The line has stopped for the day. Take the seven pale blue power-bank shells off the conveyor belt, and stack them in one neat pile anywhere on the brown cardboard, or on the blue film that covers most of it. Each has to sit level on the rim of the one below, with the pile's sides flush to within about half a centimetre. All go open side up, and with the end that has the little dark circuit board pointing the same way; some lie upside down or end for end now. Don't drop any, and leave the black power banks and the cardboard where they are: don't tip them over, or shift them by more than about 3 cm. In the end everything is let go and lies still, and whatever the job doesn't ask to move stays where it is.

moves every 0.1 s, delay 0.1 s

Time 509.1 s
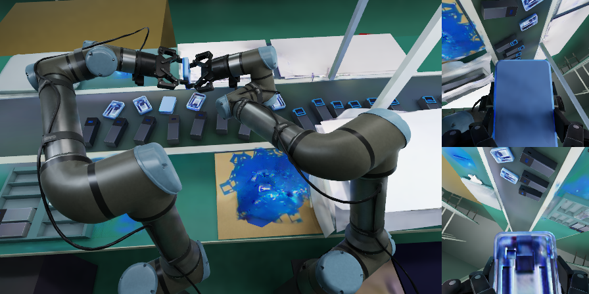C555 R463655438408536515502541409074 L469649435589541519499460592074

hold
L500500500500500500514
L500500500500500500514
L500500500500500500514
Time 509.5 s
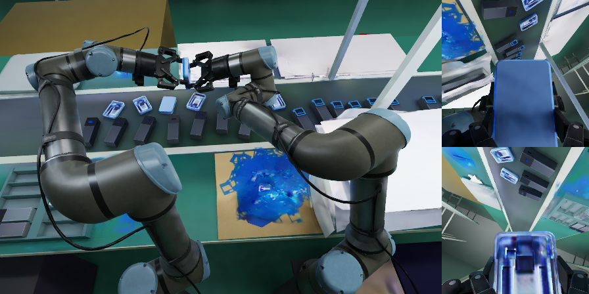C555 R463655438408536515502541409074 L469649435589541519499460592076

L499501500500500500510
hold
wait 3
L491500500
L474500500
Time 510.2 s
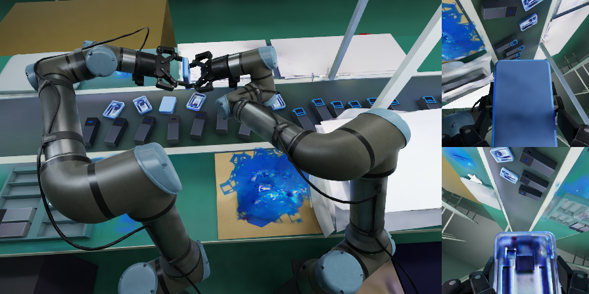C555 R463655438408536515502541409074 L468649434589541519499460592088

L467499501
L478499501
L493499501
hold
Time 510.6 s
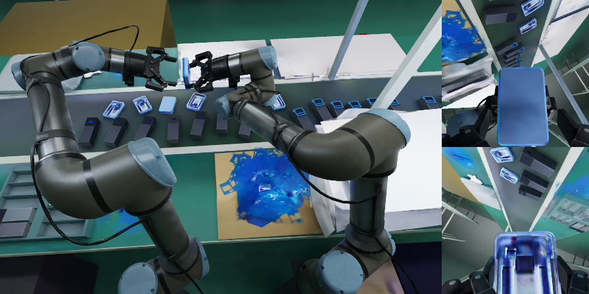C555 R463656438408536515502541409074 L460649434589541519499460592088

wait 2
L499503502501501501500
L497512506504503504500
L494524512508507508500
L491537519512510512500
L488549526516514515500
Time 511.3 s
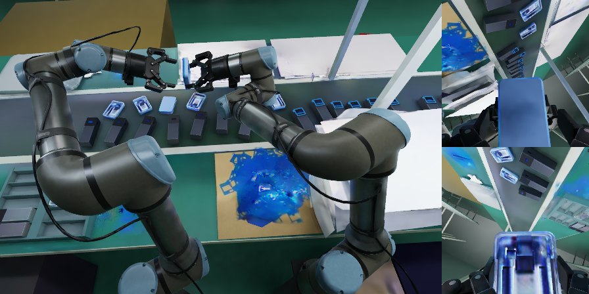C555 R463656438408536515502541409074 L458654437587546517506455589088

L484560533519516519500
L480569540522519522500
L476576547523520524500
L473581552524522526500
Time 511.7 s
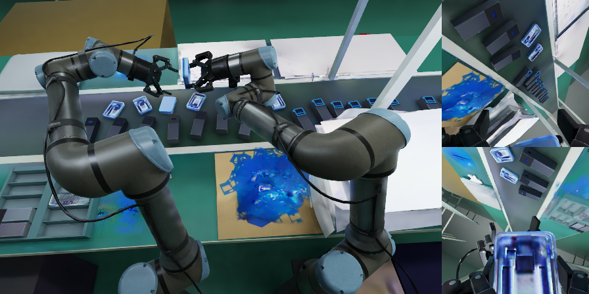C555 R463656438408536515502541409074 L451676449576563513536441572088

L471583557524522527500
L470583560525523529500
L470580563524522529500
L470576563523521529500
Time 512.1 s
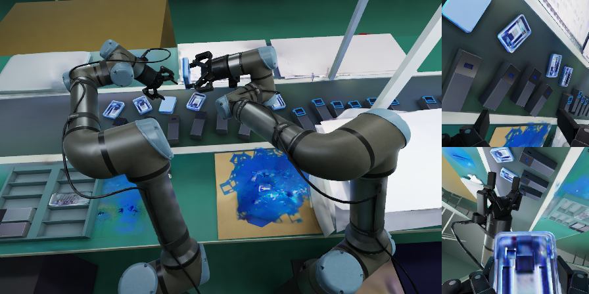C555 R463656438408536515502541409074 L439706469554583517574445539088

L471570561521520528500
L474563557519518527500
L477555552517516526500
L481546546515513523500
